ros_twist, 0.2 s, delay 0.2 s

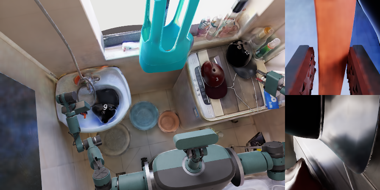R 449 -579 955, 77 30 -56, -50 -26 -82, 60. L 427 545 794, -17 -19 -97, 10 -98 17, 17. Camera 158 193 2127, 24 -4 -97, -17 -99 0

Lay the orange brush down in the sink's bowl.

right_twist: {linear: {x: 0.000, y: 0.000, z: 0.000}, angular: {x: 0.00, y: 0.00, z: 0.00}}
right_gripper: {position: 0.060}
left_twist: {linear: {x: 0.003, y: 0.006, z: 0.004}, angular: {x: 0.01, y: -0.02, z: 0.01}}
left_gripper: {position: 0.000}
